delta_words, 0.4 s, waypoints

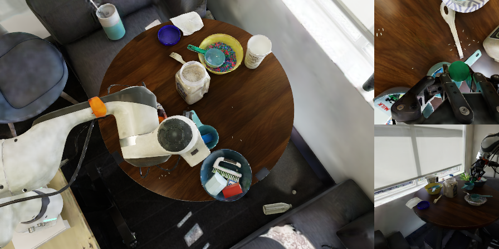R 1 846 231, 6 96 28, 13 -29 95, 29. Camera 968, 0 96 29, 100 0 0

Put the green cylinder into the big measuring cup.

R right 35 down 7 near 7 tipnear 4 ccw 15 tipright 33 close 29
